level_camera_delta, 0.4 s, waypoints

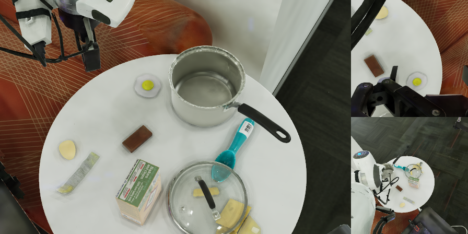R -179 643 539, -15 98 12, -32 -16 93, 88. Camera 875, 0 86 51, 100 0 0

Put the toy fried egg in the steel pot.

R593636566487512485500
